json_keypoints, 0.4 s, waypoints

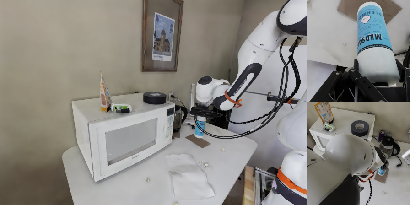R 422 -344 196, 10 -54 -83, 98 19 -1, 61. Camera 193 550 544, 57 -77 -28, -79 -61 4
{"arm": {"points": [410.1, -278.5, 295.8, 381.9, -351.2, 195.9, 461.5, -336.0, 195.3]}}

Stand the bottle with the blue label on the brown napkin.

{"arm": {"points": [419.1, -288.4, 270.2, 410.4, -359.8, 171.9, 451.1, -352.6, 171.8]}}
